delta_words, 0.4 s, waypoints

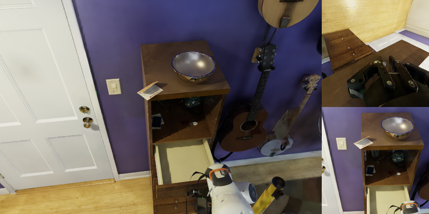R 153 1128 503, -59 74 31, -80 -59 -10, 25. Camera 1278, 0 71 70, 100 0 0

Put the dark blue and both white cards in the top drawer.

R right 27 up 59 near 15 tipaway 2 ccw 1 tipright 1 open 1
